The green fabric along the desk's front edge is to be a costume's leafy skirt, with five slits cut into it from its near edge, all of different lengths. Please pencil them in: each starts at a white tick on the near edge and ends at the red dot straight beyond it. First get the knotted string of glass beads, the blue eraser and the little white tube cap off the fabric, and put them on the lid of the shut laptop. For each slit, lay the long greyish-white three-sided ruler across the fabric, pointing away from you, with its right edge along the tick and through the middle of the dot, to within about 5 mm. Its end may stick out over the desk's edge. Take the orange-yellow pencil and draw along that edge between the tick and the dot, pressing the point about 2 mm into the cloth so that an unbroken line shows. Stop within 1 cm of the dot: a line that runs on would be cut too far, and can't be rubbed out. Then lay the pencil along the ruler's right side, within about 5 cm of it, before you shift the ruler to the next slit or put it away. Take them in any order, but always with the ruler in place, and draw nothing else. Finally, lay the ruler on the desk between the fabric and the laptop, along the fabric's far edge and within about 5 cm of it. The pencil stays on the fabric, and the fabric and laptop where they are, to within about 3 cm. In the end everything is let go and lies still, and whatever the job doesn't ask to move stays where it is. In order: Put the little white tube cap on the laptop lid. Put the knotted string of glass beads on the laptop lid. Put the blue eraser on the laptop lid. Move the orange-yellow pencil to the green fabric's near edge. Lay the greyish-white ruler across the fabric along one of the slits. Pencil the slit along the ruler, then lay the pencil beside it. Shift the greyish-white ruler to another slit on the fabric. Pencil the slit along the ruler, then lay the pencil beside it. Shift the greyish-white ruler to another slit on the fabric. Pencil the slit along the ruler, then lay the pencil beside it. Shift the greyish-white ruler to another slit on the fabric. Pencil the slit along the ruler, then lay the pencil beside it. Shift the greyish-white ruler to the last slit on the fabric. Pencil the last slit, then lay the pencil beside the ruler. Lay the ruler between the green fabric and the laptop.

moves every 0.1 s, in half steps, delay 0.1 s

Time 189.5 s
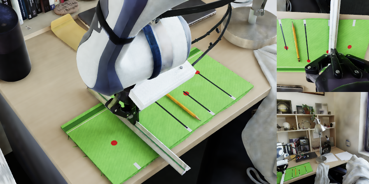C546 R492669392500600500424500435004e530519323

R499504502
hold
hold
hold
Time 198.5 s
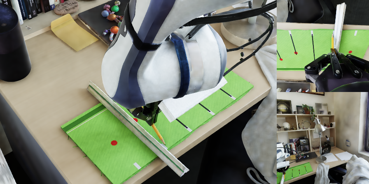C546 R502664388491599510424500435006e536513315

hold
R498502501
R495504505
R493508509
R491510510
R490510512
R489510511
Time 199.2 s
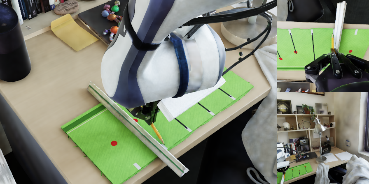C546 R501665389491599510424500435006e536514316

R488508513
R486508513
R484506512
R485506510
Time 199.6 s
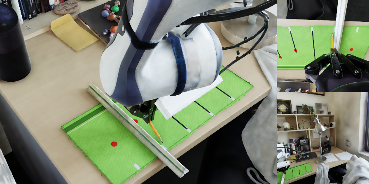C546 R500665391491599510424500435006e535515318

R485506510
R485506508
R485506508
R483506510
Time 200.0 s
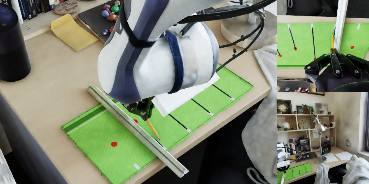C546 R499666393491599511424500435006e535516319

R483506510
R482506512
R485508508
R487506509
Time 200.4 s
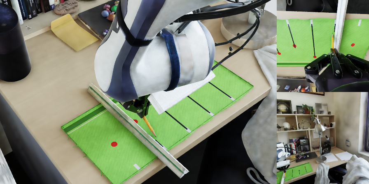C546 R497666395490599511424500435006e534516320

R488508507
R488506507495498496494
R490506507495498496494
R490506507
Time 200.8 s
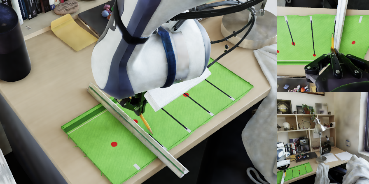C546 R495666396490599511424500435006e534517321

R487506509
R487506511
R487508511
R489508509
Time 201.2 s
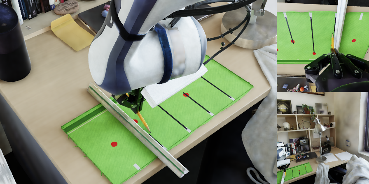C546 R494666398490599511424499435006e533518322

R489508509
R490508507
R492508508
R492506508
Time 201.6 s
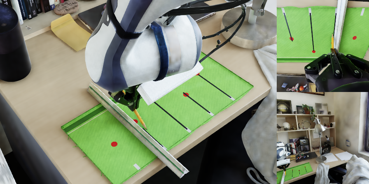C546 R492666400490599511424499435006e532519323

R492506508
R489506509
R489506511
R489508511
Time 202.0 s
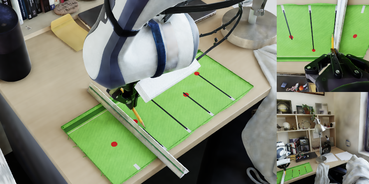C546 R491666401490599510424499435006e532519324

R489508511
R491508510
R491508510
R492508508
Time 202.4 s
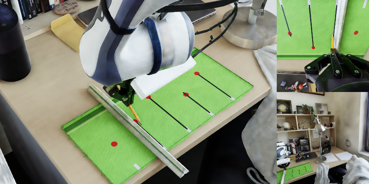C546 R489666404490599511424499435006e531520325

R492508508
R492508508
R489506509
R489508511
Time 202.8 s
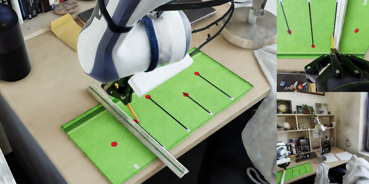C546 R488666405490599510424499435006e531521326

R491498510
R496490505
R502480501
R505472495
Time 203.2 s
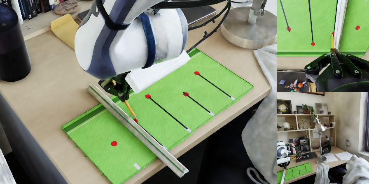C546 R486665407490599510424499435006e530521326

R508476492
R509480490
R509484490
R508486488
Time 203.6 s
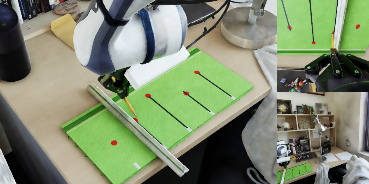C546 R486664408490599510424499435006e530521326

R508486488
R508486488
R507488490
R502490492
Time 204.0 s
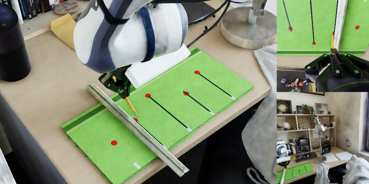C546 R487663407491599509424499435006e530520325

R502496492
R500500494
R502504494
R501504496
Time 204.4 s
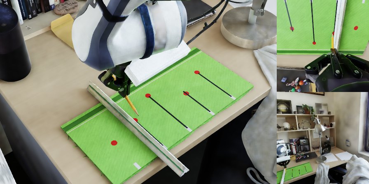C546 R487662406492599509425500434006e530520324

hold
hold
hold
hold
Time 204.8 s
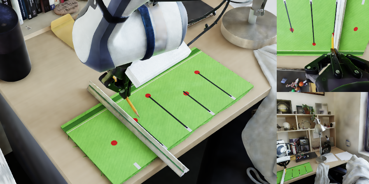C546 R487662406492599509424500435006e530520324

R516498494490500491494
R535498487479500480494
R551504479469500471494
R558506479464500465494
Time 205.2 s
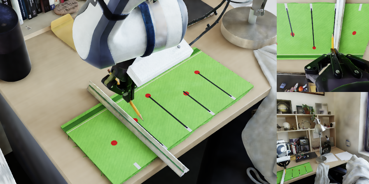C546 R490663403497600502424499435006e530520324

R562514480462498465494
R561524484464498465494
R545528496475498472494
R537536502478498475494
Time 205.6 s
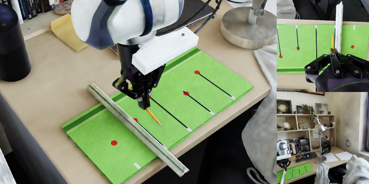C546 R500662396512598482424498436006e529521325

R531538502480498476494
R529536506479498478494
R525534509483498479494
R519528516488496484494
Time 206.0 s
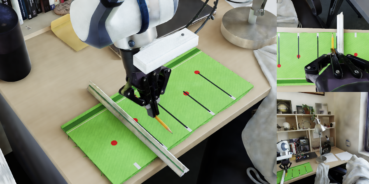C546 R504665393521593471423498436006e527524329

R511528520493496488494
R507528521494496490494
R507530521496498491494
R507532519496498491494
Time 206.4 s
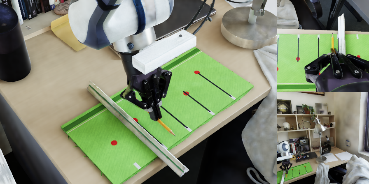C546 R505668393525591467423498436006e525528332

R507532519496498491494
R505528518496498491494
R505522518498496491494
R505518520500496492494
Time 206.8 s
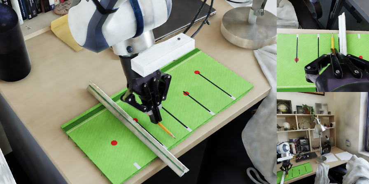C546 R505670393526590466423498436006e524529334

R507514519500496494494
R507512519500498494494
R508512517500498494494
R504512514
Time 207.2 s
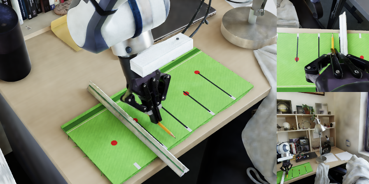C546 R506670393527590466424499435006e524530335

R502512509
R500506506
hold
hold
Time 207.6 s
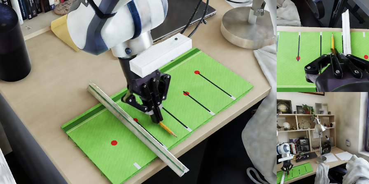C546 R506672395529589466424500435006e523532336

R499496498
R499496498
R501498496
R501498496
R501498496
R501498496
R501498496
R501498496
R501498496
R501498496
R501498496
R501498496
R501498496
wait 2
